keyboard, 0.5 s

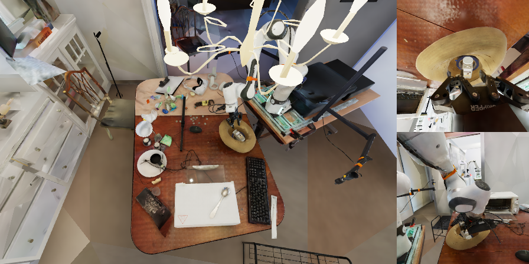R 299 1070 756, 27 88 -39, 86 -4 50, 53. Camera 1195, 0 84 55, 100 0 0

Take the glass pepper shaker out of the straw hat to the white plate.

> d4 f15 s7 k2 e2 j4 x1
